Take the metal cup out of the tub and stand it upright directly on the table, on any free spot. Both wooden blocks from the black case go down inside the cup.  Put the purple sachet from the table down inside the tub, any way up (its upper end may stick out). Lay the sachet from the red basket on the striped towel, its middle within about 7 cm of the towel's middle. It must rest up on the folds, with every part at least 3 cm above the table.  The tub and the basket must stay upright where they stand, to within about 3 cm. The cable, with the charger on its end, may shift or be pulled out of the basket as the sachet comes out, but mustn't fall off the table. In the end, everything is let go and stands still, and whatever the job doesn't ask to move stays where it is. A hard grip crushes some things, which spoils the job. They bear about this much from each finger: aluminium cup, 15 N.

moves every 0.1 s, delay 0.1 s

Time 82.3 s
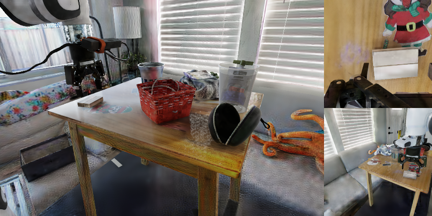C523 R438555408506599492455496411088e402440309

R505494513482522495500
R505495515481522495500
R505496516481522495500
R505496517481522495500
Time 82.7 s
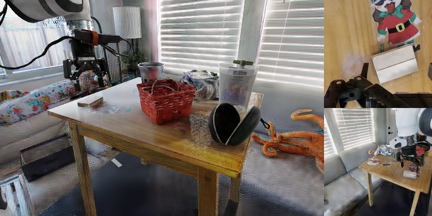C523 R439552409510596475436487424088e405440318

R504496518482522495500
R504497518482522496500
R504498518482522496500
R504499518481522495500
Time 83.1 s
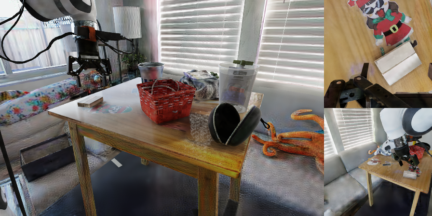C523 R440551411510591459420482442088e411442331

R504500519481522495500
R503501519481522495500
R502502518481522495500
R501502518481522495500
